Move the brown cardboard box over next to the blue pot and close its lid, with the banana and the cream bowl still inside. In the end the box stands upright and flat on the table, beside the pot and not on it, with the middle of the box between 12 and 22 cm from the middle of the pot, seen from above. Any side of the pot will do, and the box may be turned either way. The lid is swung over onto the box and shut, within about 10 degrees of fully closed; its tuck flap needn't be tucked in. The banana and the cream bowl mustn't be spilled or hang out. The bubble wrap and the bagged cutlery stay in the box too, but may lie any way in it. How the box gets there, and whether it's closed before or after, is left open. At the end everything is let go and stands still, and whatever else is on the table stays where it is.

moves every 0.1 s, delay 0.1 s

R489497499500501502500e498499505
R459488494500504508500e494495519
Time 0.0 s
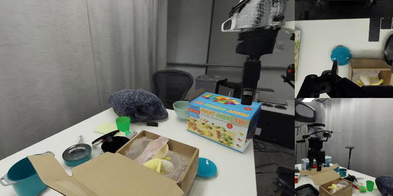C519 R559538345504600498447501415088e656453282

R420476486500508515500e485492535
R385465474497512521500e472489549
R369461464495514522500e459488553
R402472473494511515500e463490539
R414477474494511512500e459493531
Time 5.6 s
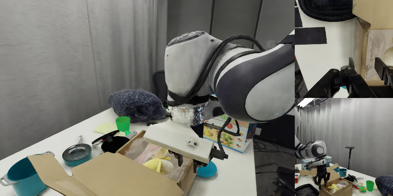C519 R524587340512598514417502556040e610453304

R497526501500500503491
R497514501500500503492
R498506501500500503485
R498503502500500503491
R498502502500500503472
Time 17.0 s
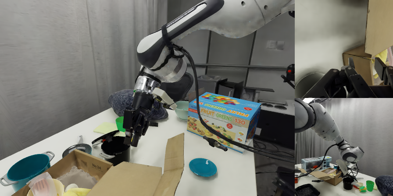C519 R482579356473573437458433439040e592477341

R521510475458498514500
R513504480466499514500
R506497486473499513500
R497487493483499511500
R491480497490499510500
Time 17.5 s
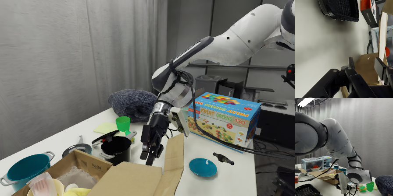C519 R494589348469539413463411474040e596490355

R488476500495499509500
R489475501496499509500
R491476501497499508500
R493478502497499508500
R495483502498500507500
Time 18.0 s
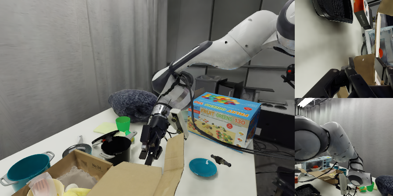C519 R492587347468533411466408478040e596493357

R497489502498500505500
R500495501
hold
hold
R499502498
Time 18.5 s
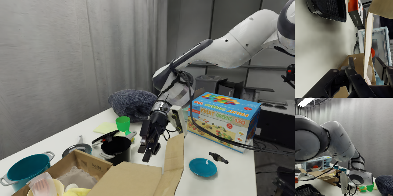C519 R491583348467530411471406480040e596492357

R499502498
R500502499
R500502499
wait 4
R495500490
R490500479501500499500
R486500471501499499494
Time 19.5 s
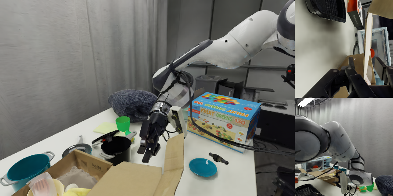C519 R491583347467529410472406480040e596493357

R485502468501499498494
R490503476502500498462
R494503486502501498467
R499502495502502498469
R501501500502502498479
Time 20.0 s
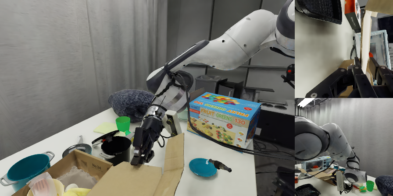C519 R486583338469528409473406480017e593493355

R500497501499503494488
R500494501495503490500
R498487502487504482500
R496482504481505476500
R493479507475506472496
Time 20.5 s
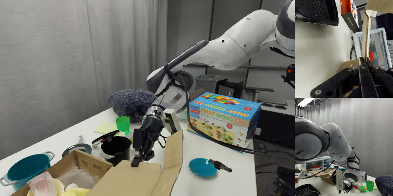C519 R486581337469525408464408487004e593493355

R490480509472508471496
R487482510471510471496
R485484511470511471496
R484485512471513470496
R483486512472515470496
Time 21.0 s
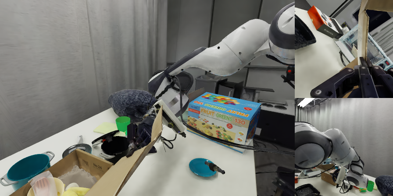C519 R482574339463504407436426522004e592498357

R483487512473515468496
R484489510475516467496
R483492509478514464496
R483493507480513462496
R482493506482511459496
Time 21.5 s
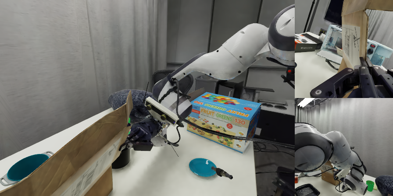C519 R474570344445491417424465555004e593498358

R481495505484509458496
R481498504485508457496
R481501504485508456496
R483504505487508458496
R484506505488507460496
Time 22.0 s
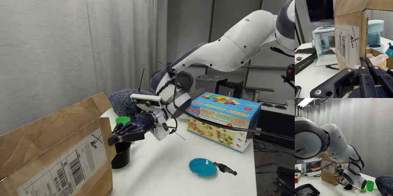C519 R466568347435502424426515565004e592492354

R488506504491506468496
R491506505494505474496
R497505506497503483515
R502503507499502489515
R515499515503505493512
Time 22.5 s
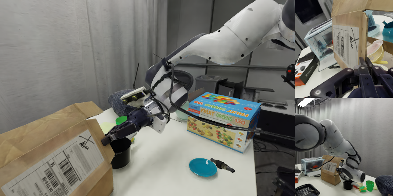C519 R461570348433514427438543566010e590488349

R527495522507509495500
R531487513508516489489
R534480500509520484491
R520478474509521479493
R507479452509520476500
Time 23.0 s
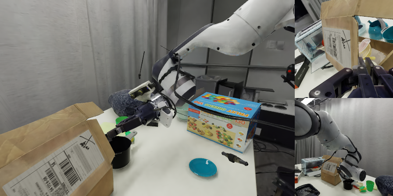C519 R465567355424522439452544576008e594479344

R489487448508519474500
R477495453507518473500
R471508477506516475500
R467518499505515477500
R466530517503513478500
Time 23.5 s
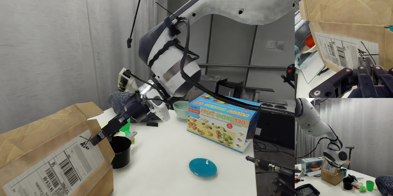C519 R457563338424550459482545587008e594466326

R461537527502513478500
R462545527501511480500
R462548524501509483500
R469542518501507489500
R475534515502505494500
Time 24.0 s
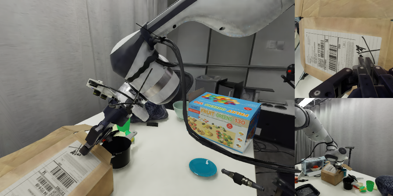C519 R448576343435569468503545589008e583474324

R482521512501504497500
R488510510501503499500
R491502508501503499500
R494500506502502499500
R495500505502502499500
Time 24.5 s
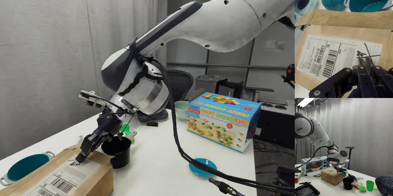C519 R443583345437571469506545589008e577480325

R496500504
R496501503
R497501502
R499501501
hold
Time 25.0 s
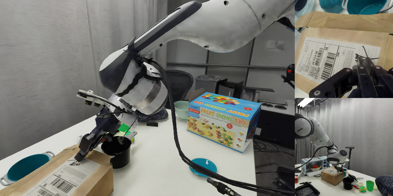C519 R442583346437572471508543590008e576481325

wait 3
R501490500
R501479500
R506459502499500500533
R512441502499500500533
R518432501499499499540
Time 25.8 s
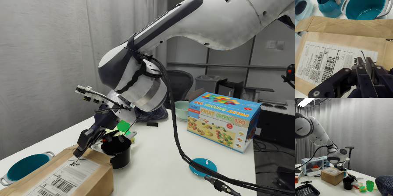C519 R441578348436572473509542590015e577479324

R524431500498498499540
R527446497498498498540
R528462495498498497540
R524481492498498497540
R520494491498498497532
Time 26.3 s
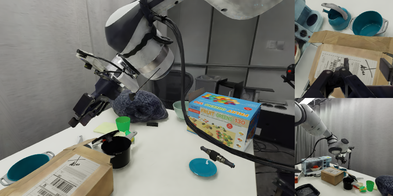C519 R443556351434571473509542590060e584471321

R517501491498498497523
R515502491498498497515
R514501492499498498506
R512498493
R509497495
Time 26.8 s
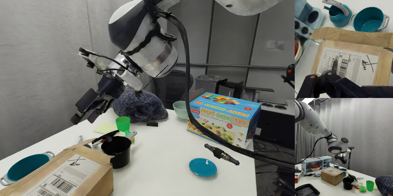C519 R446556350436572472509543590088e586469320

R506497497
R502498499
hold
R498501501
R498502501
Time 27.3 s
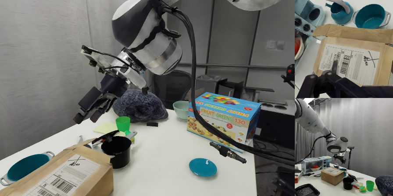C519 R448555349437572472509543590088e588467319

R497501501
R497501501
R497501502
R497501502
R497501501
R497501501
R497501501
R497500501
R497500501
R497499501
R497498501
R497498501
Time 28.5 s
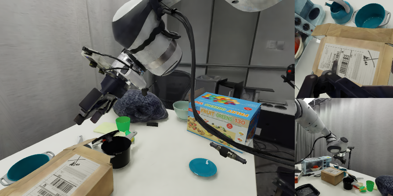C519 R448555349437572472509543590088e588467319

R498499500
hold
hold
hold
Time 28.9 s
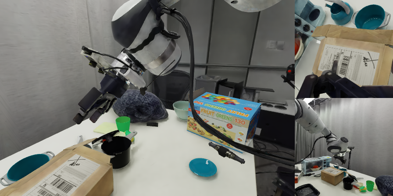C519 R448555349436572472509543590088e588468319

done
